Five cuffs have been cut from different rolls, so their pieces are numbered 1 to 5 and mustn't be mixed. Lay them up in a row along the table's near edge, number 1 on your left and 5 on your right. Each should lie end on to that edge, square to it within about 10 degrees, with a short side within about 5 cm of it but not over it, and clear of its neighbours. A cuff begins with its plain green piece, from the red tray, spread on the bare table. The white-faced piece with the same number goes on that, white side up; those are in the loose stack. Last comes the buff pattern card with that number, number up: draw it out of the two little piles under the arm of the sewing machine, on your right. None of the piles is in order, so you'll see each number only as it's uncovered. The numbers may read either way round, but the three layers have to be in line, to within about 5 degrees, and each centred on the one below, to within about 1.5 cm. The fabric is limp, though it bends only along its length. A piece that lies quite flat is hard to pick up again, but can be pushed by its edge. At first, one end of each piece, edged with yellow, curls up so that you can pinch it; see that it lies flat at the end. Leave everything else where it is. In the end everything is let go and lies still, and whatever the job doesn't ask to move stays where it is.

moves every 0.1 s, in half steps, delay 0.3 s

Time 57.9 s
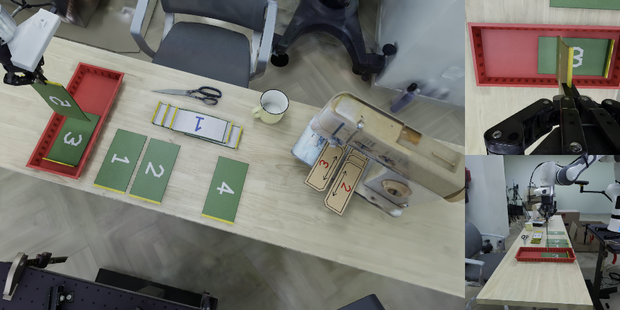C570 R394668357500600499478499403004e405560245

R569502482
R570502485501502498496
R565498484
R565496484
R568500484
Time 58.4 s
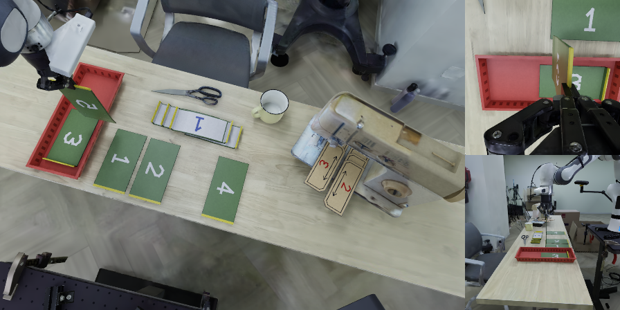C570 R412667354500600499477499403004e411556243

R570500485
R567500482
R565498484
R565498484
R567498485
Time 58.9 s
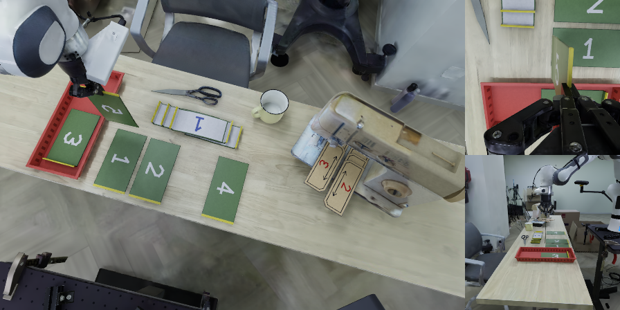C570 R430668350501600499477499403004e416554241

R567500485
R565500484500502503496
R564500485
R567498485
R566498487
